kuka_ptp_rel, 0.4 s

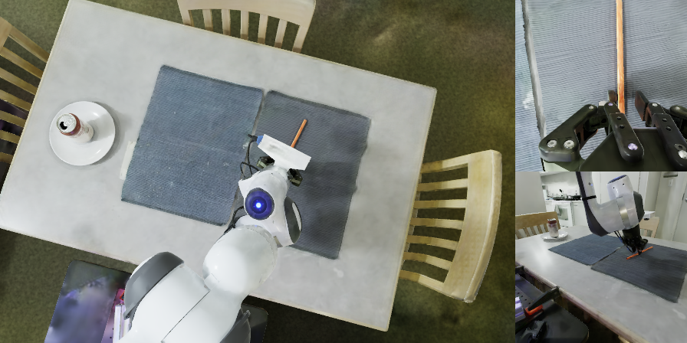R joints -25 41 -6 -118 -59 192 -136, 612 -226 27, 47 -11 -88, -22 -98 0, 30. Camera 391 -190 1253, 14 3 -99, 26 -97 1

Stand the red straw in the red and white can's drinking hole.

PTP_REL {A1 -0.19, A2 -0.27, A3 0.46, A4 -0.51, A5 1.72, A6 -0.36, A7 -1.88}
GRIP(29.7)
